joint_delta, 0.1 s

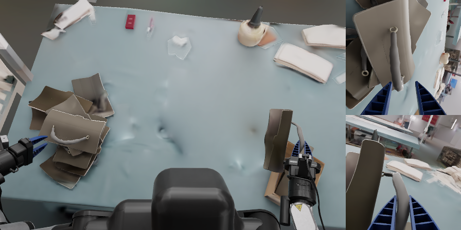R joints 47 -45 -16 -126 66 18 10, 328 -506 279, 95 -27 -14, -21 -92 32, 17. L joints 5 68 21 -58 -58 -75 -97, 360 530 218, 66 -47 -58, 53 -26 81, 34. Camera 13 16 1252, 41 -1 -91, 0 -100 1

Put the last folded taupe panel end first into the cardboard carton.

R577485485468436601450483 L500500500500500500500499
